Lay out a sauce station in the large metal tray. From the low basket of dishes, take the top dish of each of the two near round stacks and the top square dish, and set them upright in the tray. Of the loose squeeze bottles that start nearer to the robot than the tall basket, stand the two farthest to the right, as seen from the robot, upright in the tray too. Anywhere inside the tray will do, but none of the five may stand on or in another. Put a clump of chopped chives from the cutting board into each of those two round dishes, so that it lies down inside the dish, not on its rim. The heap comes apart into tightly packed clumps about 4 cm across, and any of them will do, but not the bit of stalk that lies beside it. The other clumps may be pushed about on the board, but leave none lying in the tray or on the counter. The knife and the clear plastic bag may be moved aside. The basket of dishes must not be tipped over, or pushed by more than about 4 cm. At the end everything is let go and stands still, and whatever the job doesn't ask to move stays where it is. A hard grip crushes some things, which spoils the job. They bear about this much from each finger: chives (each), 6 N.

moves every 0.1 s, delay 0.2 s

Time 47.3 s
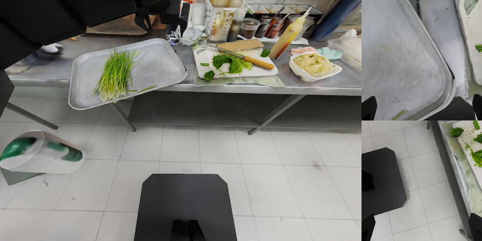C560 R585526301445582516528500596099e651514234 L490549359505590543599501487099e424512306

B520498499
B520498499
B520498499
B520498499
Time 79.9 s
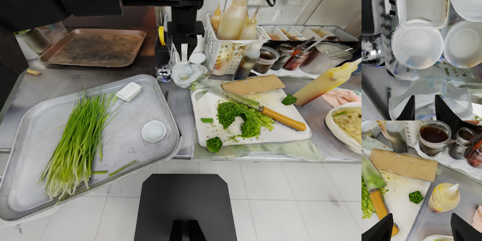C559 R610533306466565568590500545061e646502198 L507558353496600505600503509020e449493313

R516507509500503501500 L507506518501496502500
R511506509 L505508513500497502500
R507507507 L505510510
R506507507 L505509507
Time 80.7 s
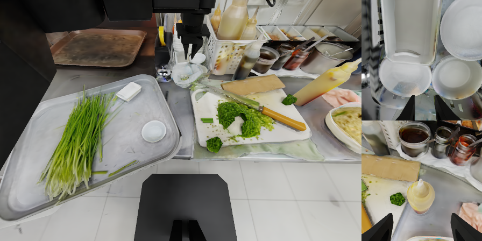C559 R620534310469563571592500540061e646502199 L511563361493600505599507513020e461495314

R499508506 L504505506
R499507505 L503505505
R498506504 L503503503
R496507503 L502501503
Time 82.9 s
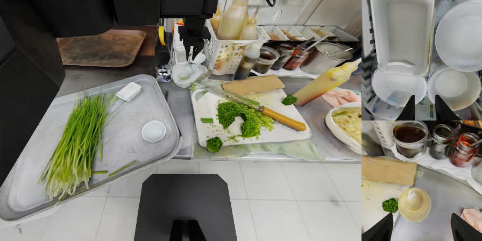C559 R619541317470564571592500539061e648502207 L512567363491599507599508514020e464498315

R488511509 L501517498
R490509507 L502512499
R492507506 L502510499
R495505504 L502506499
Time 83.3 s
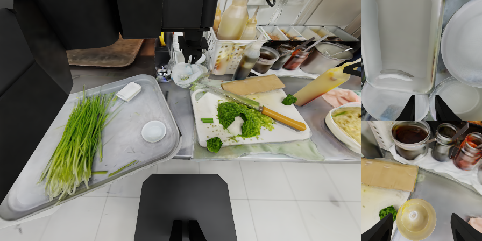C559 R615545321469564570592501540061e649503213 L511574363491599506599509514020e464503315

R496503503 L502504499
R497501501500500500460 L502501500500500499479
R498500500500500500460 L502501500500499499479
R498500499500500500474 L502501499500500499489
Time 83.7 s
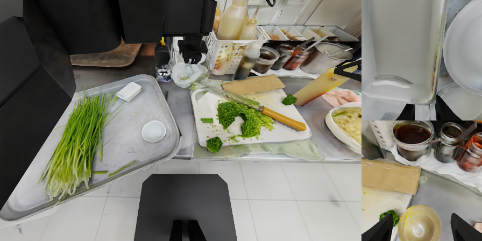C559 R614547323469564570592501540047e649503215 L511576363491599506599509514011e464504316

R498500499500500500482 L502502498499500499491
R498500499500500500482 L502502498499500499491
R498500499500500500482 L502502498499500499491
R498496499 L502500498
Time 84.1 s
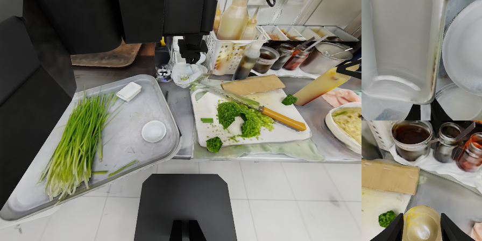C559 R614547323469564570592501540039e649503215 L511576363491599507599508515009e464504316

R498493499 L502497498
R498478500 L502483499
R498465500 L502469500
R494457502504498501490 L500457501501501499493
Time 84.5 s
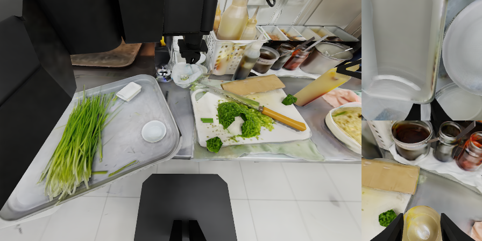C559 R614547322470567568592502540039e649503215 L511574362491599505599508515007e464502315

R489454503506497501490 L499451500501502500495
R481466500504496501490 L495458494500504501500
R475474497504495501490 L492467490501506501500
R470482494504493500490 L487483482500508501496
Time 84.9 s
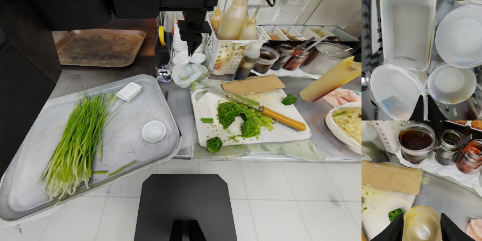C559 R612536321468567567591502541039e649504214 L512557363491599507599508513004e463493313

R467485493504492500490 L481491478500509502496e473481494
R466487493503492501490 L481497473500510503496e472483494
R466487493503492501490 L480496472501512504496
R467487493504492501490 L481499470500512503496
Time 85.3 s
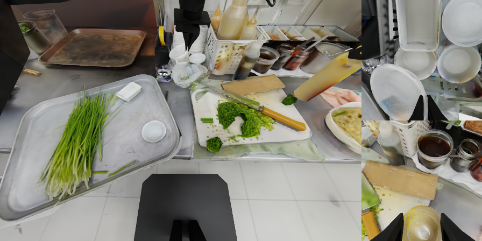C559 R600535318462567564587502549039e649504216 L507554356489599509599511503004e456485311

R467487492504492501490 L479500471500511503496
R467487492503492501490 L480500472501512503496
R466487492504492501490 L480500472501512503496
R467488493504492500490 L480502471500512503496
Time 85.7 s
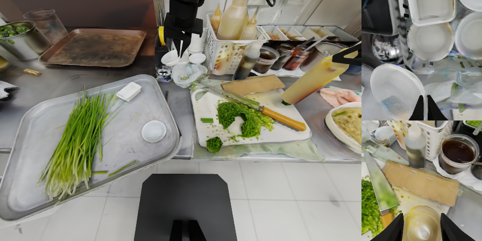C559 R589534315456567560582503557039e650504220 L500554346487598511598515489004e447482309

R467488491503492500490 L481503473501512504496
R467487492503493501490 L481505473501512504496
R467488491504492501490 L482507473501513503496
R467489491504492501490 L481509473500513503496
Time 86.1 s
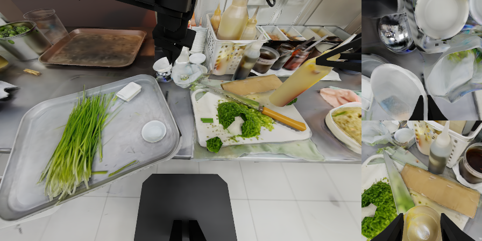C559 R577534313451567556577503564039e650505225 L494556337484597515594520474004e440481307

R468489492503492501490 L480511473500513504496
R467488491503492501490 L481512474501513504496
R468489491503492500490 L482513474500513504496
R468489490503492500490e498508524 L482514474500513504496
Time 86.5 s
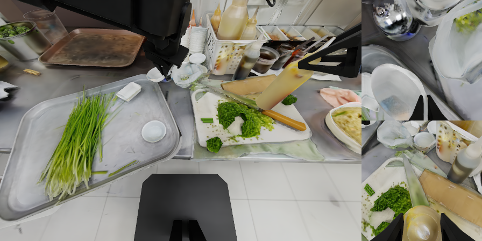C559 R565534310446566552571503571039e649505233 L488561329482596520587525459004e435481306

R468489491503492501490e497509526 L482515475500512504496
R467495489502491502490 L481516473500513504496
R469496489502492500490 L482517474500513503496e486509499
R471494490502493500490 L482517474498511503496e487512500
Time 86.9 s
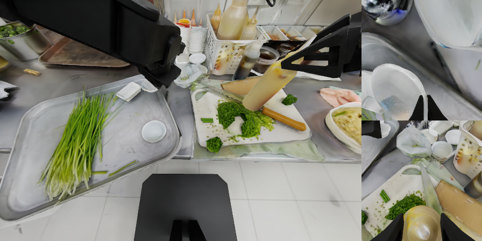C559 R553533307441566547563502577039e648507244 L483568322481594527577531445004e432482305

R473493491502493501490 L485517475497508503496
R481492494503495501490 L489513480498506503496
R485492496503496500490 L492509485498505501496
R487492496503496500490 L495508488498504500496e491512501
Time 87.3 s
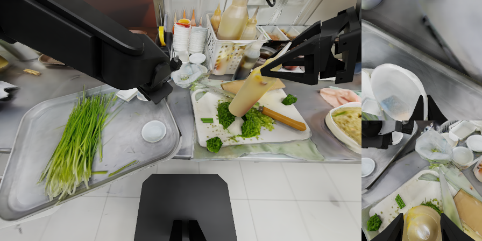C559 R544533304437566541557503582039e645509254 L478573317480593530569535436004e429484306

R487492497503496500490 L494508489498503501496e490514501
R491492498503498500490 L494509488497501500496
R492492498503498500490 L496504491
R493493498503498500490 L495505492499501500496
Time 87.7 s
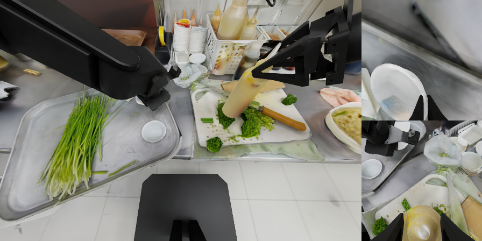C559 R539533303435566539554503584039e644509259 L477576315481593531565536433004e429487306

R493493498503498500490 L495507493
R494493499 L495508492e491514501
R497493499 L497506492e489515500
R499494500 L496506491496499499496
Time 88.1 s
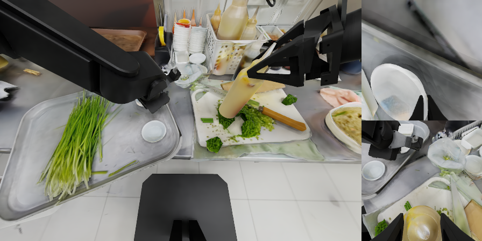C559 R537533302435565538552502585039e642509261 L477577315480592533563538432004e428489307

R500494500 L497504492497500499496
R500494500 L497503493
R500494500 L497504492
R500496500 L496504493
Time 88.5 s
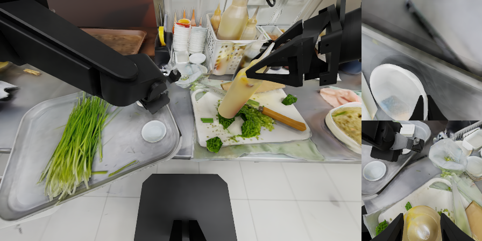C559 R536532302435565538552502585038e642509262 L477578315481593533564537433004e427492307

R500497500 L497504493
R500498501 L497503493
L497503493
L497503493
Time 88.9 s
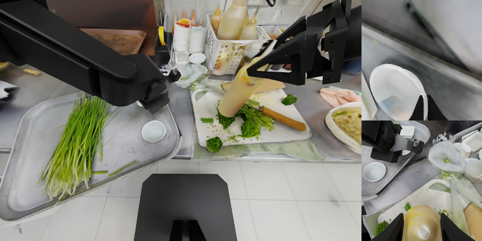C559 R536531302435565539552501586038e642508262 L477578315482593533564536433004e427492307

L497503493
L497503493498500500514
L497503493498500500512
L498502495498500500510
L499498501
L499497502
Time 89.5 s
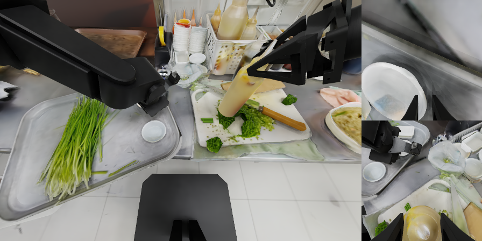C559 R536531302435565539552501586038e642508262 L476579313482594531564535431014e426493307

L500497502
R495500500500499500490 L501494500
R490500500500498500490 L502489499
R480500500500495500490 L502481500
R474501501499494500490 L501474502502500498500
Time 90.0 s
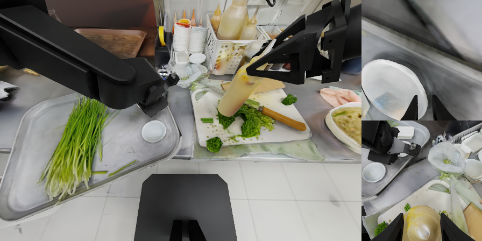C559 R535531302434564539551500586038e640508266 L476578312481594529564534432015e425492306

R470502502499494500490 L495473508504499496500e476488485
R471502504499495500490 L490475512504499495500e468491481
R471502504499494500490 L487477514504498494500
R471501504499494500490 L487475517505497494500
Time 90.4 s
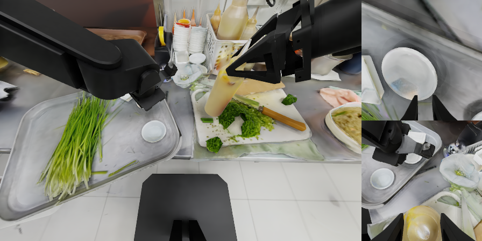C559 R523531302431565533543500590038e633509278 L473570313484594531566533432015e418487301

R472501505499495500490 L487475518504497494500
R472501505500495500490e473507528 L486476519504497494500
R471502505499495500490e473508526 L484476522506495493500
R470503504498495501490 L483477520505495493500
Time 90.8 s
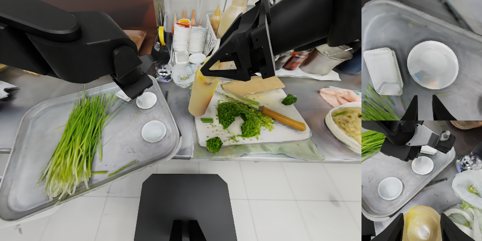C559 R512531302429565527534498594038e623509289 L468562317490594533568530434015e406485292

R471504505498495500490 L481479516505495494500
R471506505497495500490 L480479516506495493500
R470505505498495500490 L478482512505496493500
R471505506498495500490 L475484510505495493500
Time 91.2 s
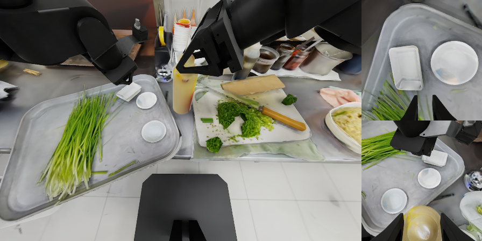C559 R500531303426565521526499597038e612509299 L462555321497593537573527437015e395485281

R471505506498495500490e472510517 L474486507505495493500
R471504507498496500490e471511516 L473488504505495493500
R470505505497495500490 L472489502505495492500
R470504505498495501490 L471490500505495492500
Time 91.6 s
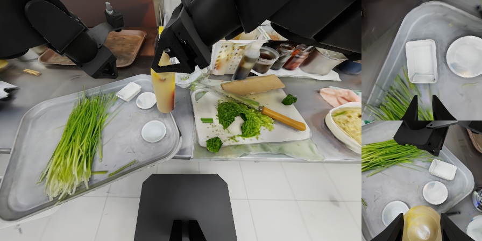C559 R488531304425565514517499598038e601510306 L452551321504591541578523441015e384488268

R471505507498496500490 L470490499506495493500
R471506506497496500490 L471491499506495493500e480520457
R470506506497496500490 L471491498505496492500e483520457
R470505507498495500490 L470494498504496492500
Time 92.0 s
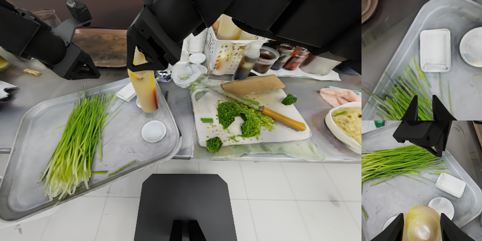C559 R476531304424565507508499600038e589511310 L442548319512588546582517446015e375494251

R471506506498496500490 L466494500504494493500
R472508507498497500490e472511507 L467493501504494493500
R473511504498497500490e472514506 L467490501505494493500
R472514503497498500490 L466489501506494493500
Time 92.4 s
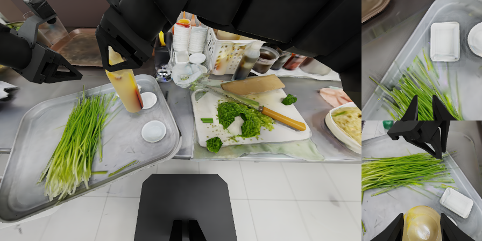C559 R465531305424565501500498600038e578512314 L432548316520584550585511448015e370501234

R474517501 L465490500505493492500
R476518500497500499490 L465491500505493492500
R486516499497500499490 L475492504504495496500
R489516500 L478493503503496497500
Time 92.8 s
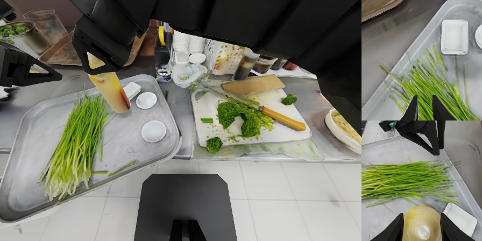C559 R454535305424565498497498600038e569514315 L421546313526579555588505452015e369506221

R489516500 L482492502503498496500
R488518497497500500490 L478492502503495496500
R491516497 L481493504503495498500
R494515500 L488494504503497498500
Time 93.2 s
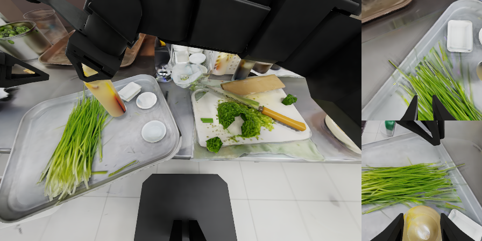C559 R450539304424565498496498600038e564515316 L415545312528577557589501455015e369509214

R495514500 L490495504502498499500
R495513499 L490495504
R497513498 L492495505
R498514499 L493495504
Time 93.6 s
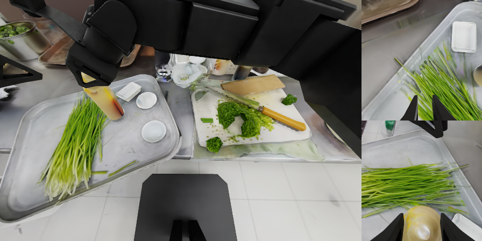C559 R448542304424565498496498600038e562517316 L414544312528576559590501455015e369510212

R499513500 L493496504
R499511500 L493495504
R499509500 L493495504
R499508499 L496497502
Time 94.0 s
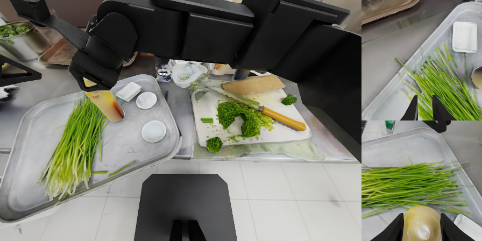C559 R448544304424565498497499600038e561518316 L413544313528576559590501456015e369510212

R499507499 L498499501
R499506499
R499506499
R500505499
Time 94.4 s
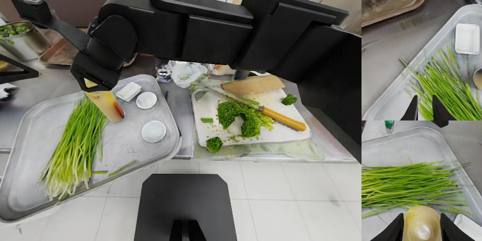C559 R447545304424565498497499600038e561519316 L412543313528575560590501457015e369510212

R500502500
hold
hold
hold
